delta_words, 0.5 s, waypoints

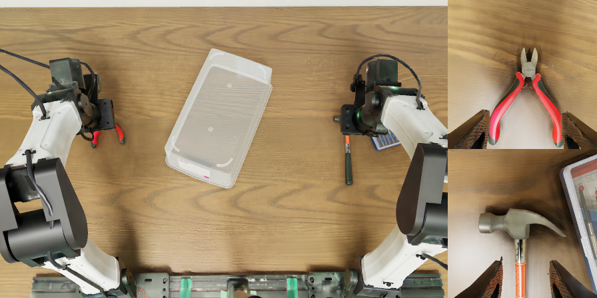R 322 861 356, 2 98 21, 100 -1 -5, 35. L -296 832 361, -5 95 32, 99 0 15, 52. Camera 898, 0 95 32, 100 0 0

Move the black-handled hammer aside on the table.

R left 1 down 18 near 12 tipnear 3 cw 1 open 1 L right 0 tipaway 0 close 1
